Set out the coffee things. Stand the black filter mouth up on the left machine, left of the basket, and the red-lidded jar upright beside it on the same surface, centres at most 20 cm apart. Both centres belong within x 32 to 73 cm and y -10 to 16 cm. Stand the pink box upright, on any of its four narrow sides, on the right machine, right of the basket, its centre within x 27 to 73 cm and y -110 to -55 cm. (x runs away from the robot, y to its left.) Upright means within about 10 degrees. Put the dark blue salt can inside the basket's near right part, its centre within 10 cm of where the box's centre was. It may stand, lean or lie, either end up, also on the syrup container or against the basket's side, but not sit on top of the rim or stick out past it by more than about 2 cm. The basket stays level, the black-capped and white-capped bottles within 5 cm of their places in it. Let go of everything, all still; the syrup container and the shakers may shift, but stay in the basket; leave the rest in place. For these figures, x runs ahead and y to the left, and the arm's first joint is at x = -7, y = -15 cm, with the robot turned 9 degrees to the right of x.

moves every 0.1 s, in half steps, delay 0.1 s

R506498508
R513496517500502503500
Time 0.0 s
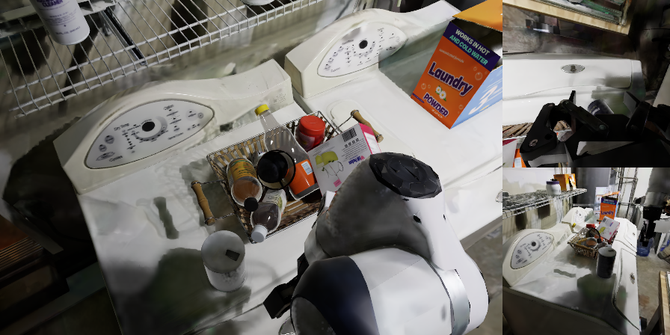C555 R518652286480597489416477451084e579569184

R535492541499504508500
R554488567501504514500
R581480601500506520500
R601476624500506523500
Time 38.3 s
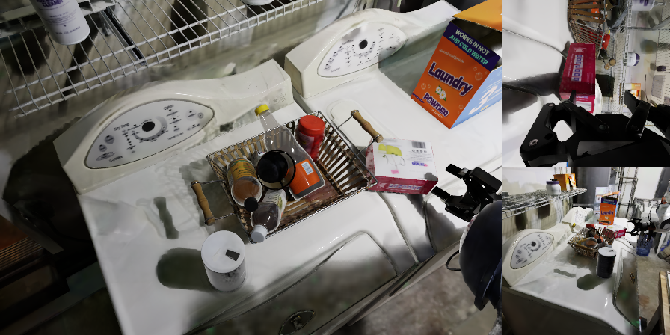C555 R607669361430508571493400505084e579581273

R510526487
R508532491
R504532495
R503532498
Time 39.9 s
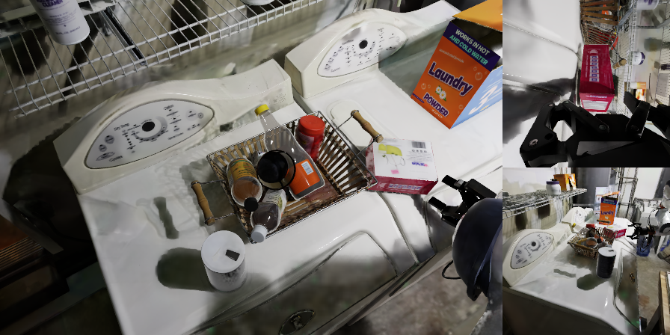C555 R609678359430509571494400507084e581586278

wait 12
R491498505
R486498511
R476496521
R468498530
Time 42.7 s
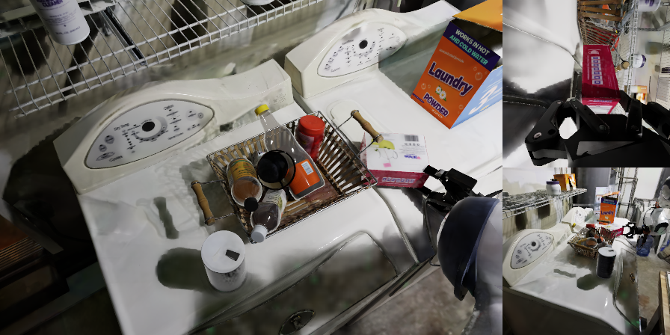C555 R602677366429508570493400504067e577586279

R501478507496502498460
R506474508496500495490
R515460513499496486490
R522450518500492477490
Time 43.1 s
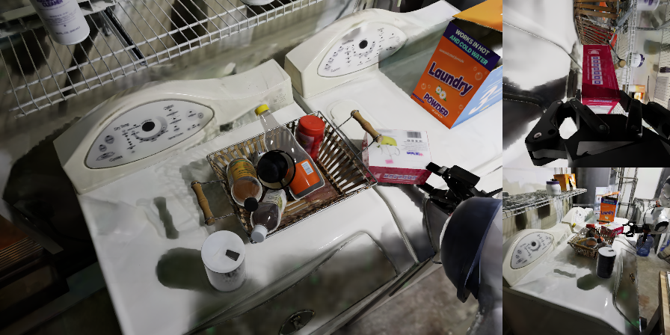C555 R603674367429507570493400503067e577584278

R524446524503486465490
R522446528506482455490
R520452532507480447490
R519458534507478441490
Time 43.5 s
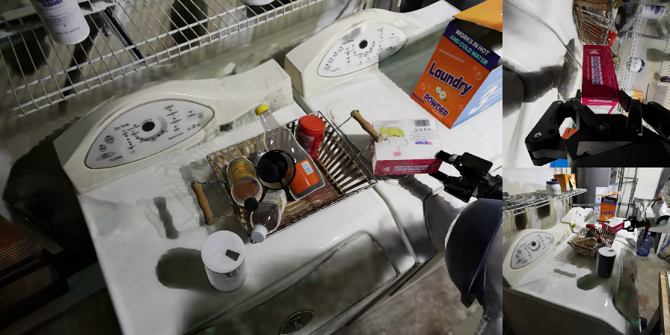C555 R607665370428516567478402499067e576581275

R519460534509476437490
R519462534509474437490e487482483
R519464534511474436490e487482483
R520464532512476437490
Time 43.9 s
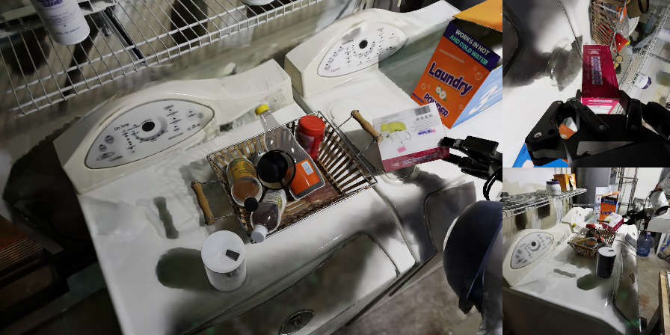C555 R610658375428533561452413490067e574578272

R511468534512476437490
R505472532512476437490
R490482533514476436490
R481488535514476436490
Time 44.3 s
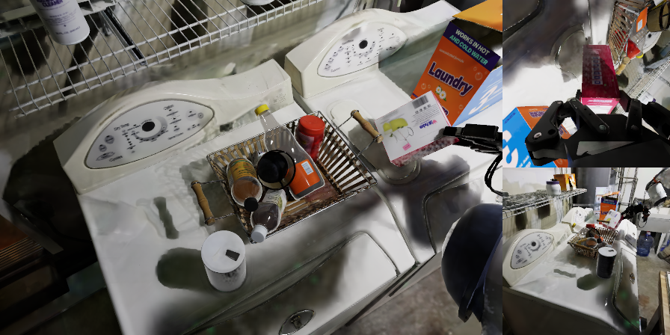C555 R612653379433549556431432478067e571576270

R470494533514476436490
R463498531512474437490
R458500530512474437490
R456500529515474438490
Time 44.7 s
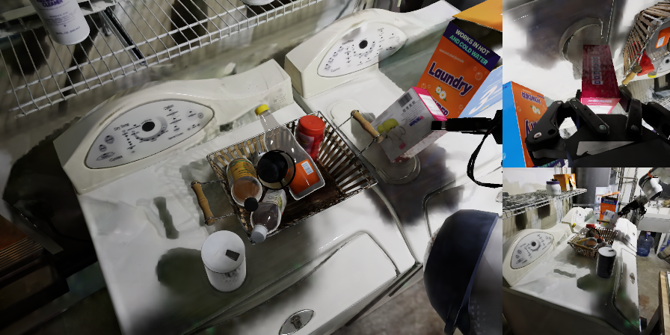C555 R607652385444565552417457465067e565573268

R458500525516476439490
R458500520516476442490
R463500514514478449490
R467498510511480456490
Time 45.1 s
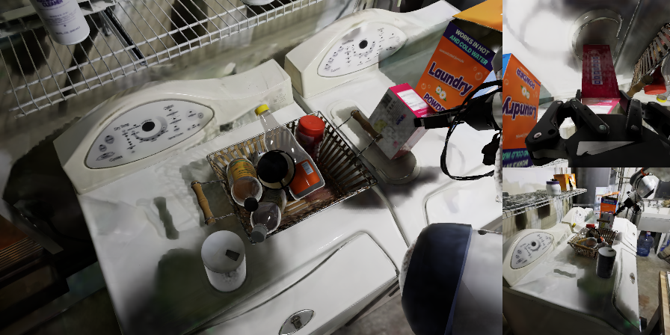C555 R601653390459575552413485454067e558571265

R478498504510484467490
R487496500508488474490
R496494495505492484490
R501492494504494489490
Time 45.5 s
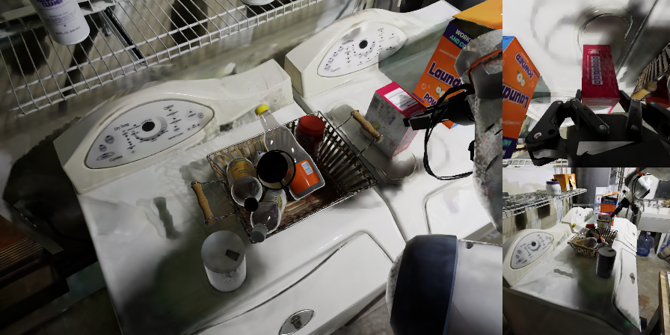C555 R597653392468579552415500448067e555570263

R501492494504496492490
R499492496502496493490
R498492497502496493490
R496492498e509492485
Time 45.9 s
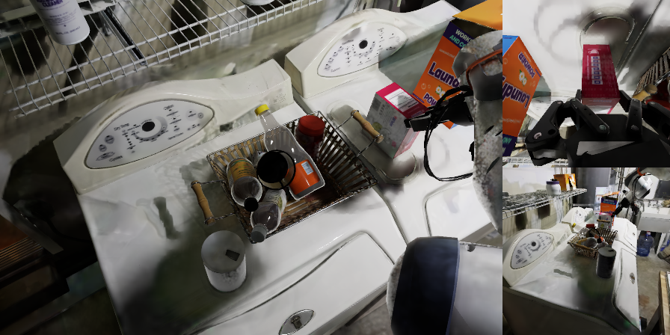C555 R597653392469580552415502447067e555569262

R496494498e509492488
R496496498
hold
hold
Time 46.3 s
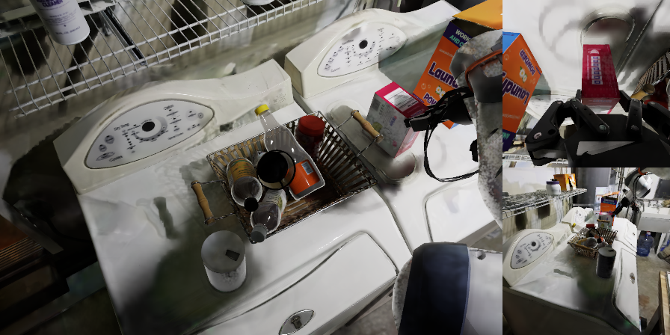C555 R597652391470580553416505446067e555568260

R502502503
R504504502
R504502502
R504500502
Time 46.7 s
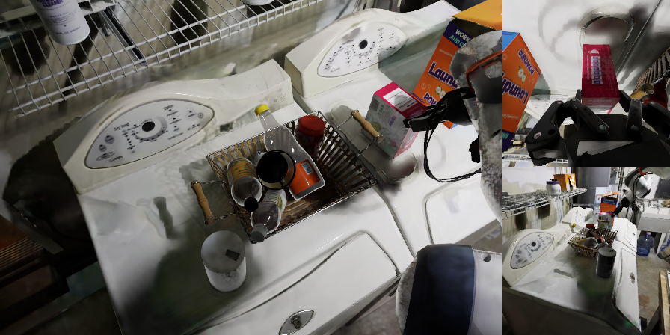C555 R596652391470580553416504446067e556568260

R502500503
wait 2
R494500499
R489500496499502498490
R484506492496504498490
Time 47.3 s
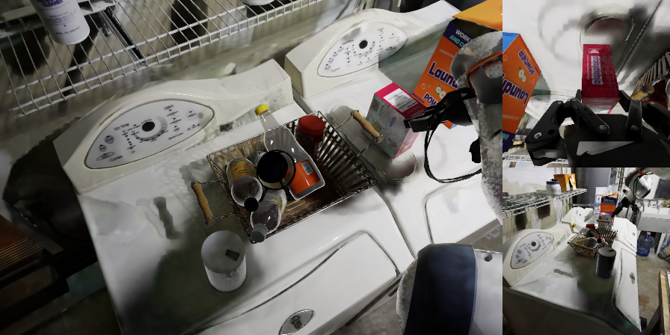C555 R597653391470580553416504446067e556568260

R479512489496504498490
R479516489496504501490
R483518488
R490514490
